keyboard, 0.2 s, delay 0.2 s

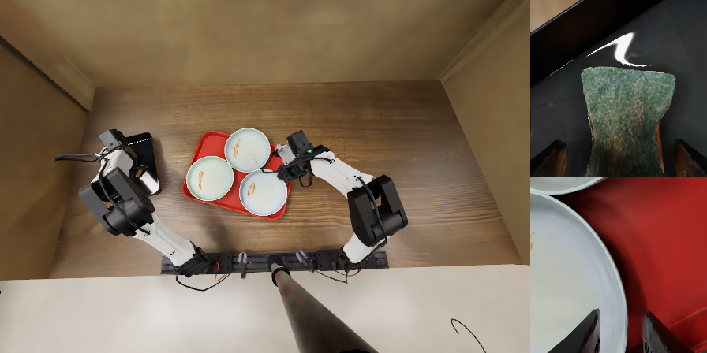R 61 852 281, -40 92 5, 79 31 53, 26. L -534 864 316, -46 88 14, 30 1 95, 65. Camera 896, 0 95 31, 100 0 0

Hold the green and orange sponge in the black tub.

R> x5 L> x5
